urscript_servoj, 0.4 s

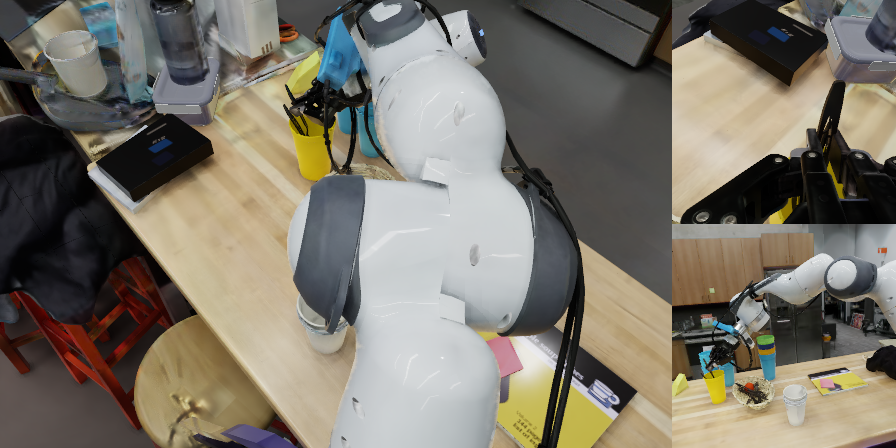R joints 26 31 16 -88 53 119 62, 599 -455 171, 72 39 -57, 57 -80 17, 13. Camera -12 23 813, 46 -42 -78, -69 -73 -1
servoj([0.4590, 0.5457, 0.2862, -1.5290, 0.9282, 2.0756, 1.0774])
rq_move(218)

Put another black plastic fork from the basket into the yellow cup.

servoj([0.4585, 0.5654, 0.2943, -1.5569, 0.9420, 2.1305, 1.0171])
rq_move(172)
